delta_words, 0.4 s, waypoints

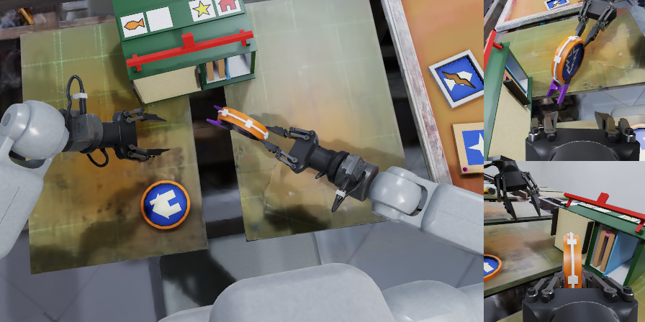R 46 1037 315, -80 35 48, 46 -15 87, 27. L -163 1007 303, 65 73 21, 11 18 -98, 60. Camera 1153, 0 97 24, 100 0 0

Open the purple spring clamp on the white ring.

R left 30 up 54 away 1 ccw 20 tipright 10 close 27 L left 1 tipaway 0 close 1
